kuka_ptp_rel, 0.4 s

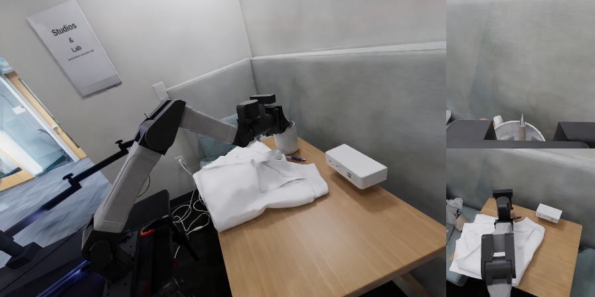R joints 18 149 101 37 -1 0, 651 215 129, 93 32 -19, 32 -95 -1, 23. Camera 307 -357 477, 12 87 -47, 87 -32 -37

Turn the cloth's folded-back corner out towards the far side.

PTP_REL {A1 -0.04, A2 -10.94, A3 -11.64, A4 0.34, A5 -0.06, A6 0.01}
GRIP(23.3)
